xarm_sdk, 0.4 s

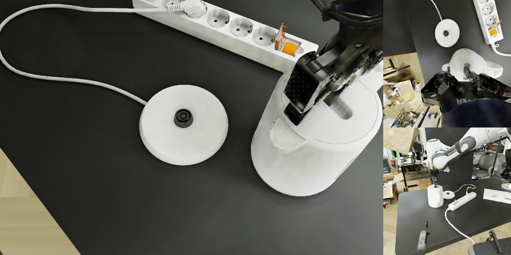R 702 318 173, 25 -6 -97, -96 11 -25, 49. Camera 940 382 539, -30 -32 -90, -73 68 0
arm.set_servo_cartesian([702.5, 317.9, 173.0, -165.5, -1.5, -97.0])
arm.set_gripper_position(474)

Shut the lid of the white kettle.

arm.set_servo_cartesian([697.4, 321.7, 189.0, -168.2, 0.3, -96.5])
arm.set_gripper_position(478)
